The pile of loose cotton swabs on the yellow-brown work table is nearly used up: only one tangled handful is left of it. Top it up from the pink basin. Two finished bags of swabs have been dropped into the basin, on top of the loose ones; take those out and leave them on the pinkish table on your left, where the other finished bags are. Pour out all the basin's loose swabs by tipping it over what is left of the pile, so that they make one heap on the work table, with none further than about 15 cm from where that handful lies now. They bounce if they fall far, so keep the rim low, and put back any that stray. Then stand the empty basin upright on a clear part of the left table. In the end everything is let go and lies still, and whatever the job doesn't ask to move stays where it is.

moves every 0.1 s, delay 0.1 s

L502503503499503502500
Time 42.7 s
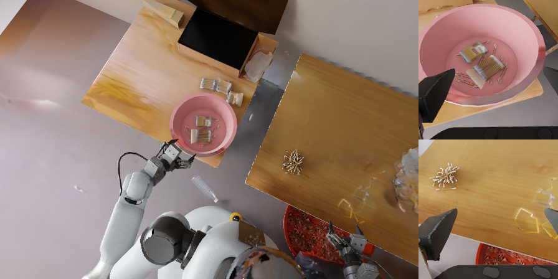C576 R627782242510559580599505484098e562733112 L480784320553560560576498435098e413737187

L504505505499507503500
L507508509498512505500
L508512512497514507500e461487553
L508513515497515508493e460482560
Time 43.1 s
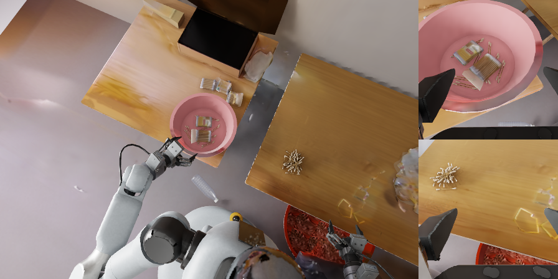C576 R627782242510559580599505484098e562733112 L484788323558567547563501422098e403735203

L508515513497515508493
L508514514497515507492
L508514513496515507500e478477563
L507513515497515508495e481470566
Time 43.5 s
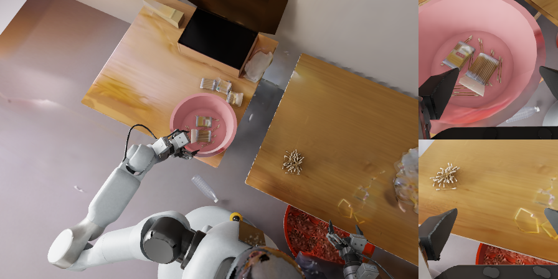C576 R627782242510559580599505484098e562733112 L488793327559574533546502411090e393728225

L507514514497516508500
L507514514497515507495
L506513515497515507500
L506512513497514507495e504451567
